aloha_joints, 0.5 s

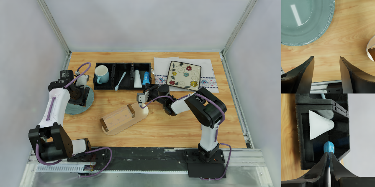R joints 38 110 42 52 -9 -74, 393 -7 89, 64 71 -28, 42 -2 91, 0. L joints 11 73 58 -55 5 22, 246 349 134, 34 -3 -94, -20 -98 -5, 43. Camera -167 10 952, 50 2 -86, 1 -100 -1
[0.184, 1.275, 1.020, -0.954, 0.089, 0.380, 0.51, 0.659, 1.924, 0.739, 0.902, -0.163, -1.284, 0.00]

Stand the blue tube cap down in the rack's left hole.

[0.184, 1.275, 1.020, -0.954, 0.089, 0.380, 0.50, 0.661, 1.917, 0.740, 0.947, -0.160, -1.287, 0.00]
